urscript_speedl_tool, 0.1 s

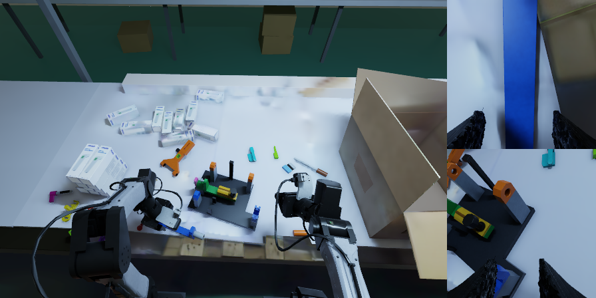R 187 687 348, -40 61 69, 91 34 22, 33. L -220 839 320, 24 97 -6, -37 4 -93, 52. Camera 872, -1 78 62, 100 1 0

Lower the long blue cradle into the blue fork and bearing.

speedl(in_tool([0.000, 0.000, 0.000, 0.00, 0.00, 0.00]), a=5) # right
rq_move(166) # right
speedl(in_tool([0.005, 0.004, 0.000, 0.00, 0.00, 0.00]), a=5) # left
rq_move(112) # left
